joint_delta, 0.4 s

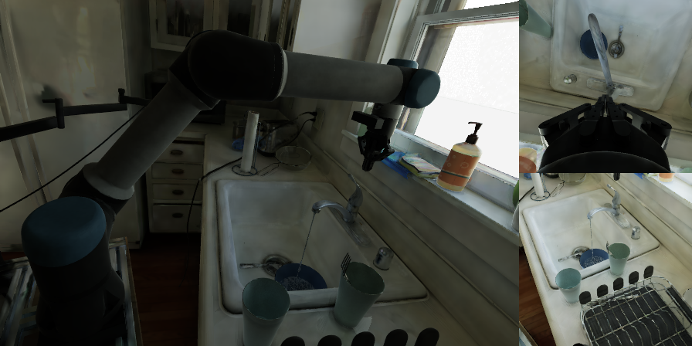R joints -191 -51 50 -89 -90 175, 771 -18 259, 1 0 -100, 11 99 1, 1. Camera 82 -461 525, 50 76 -42, 86 -49 14

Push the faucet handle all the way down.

R526526516458499661499
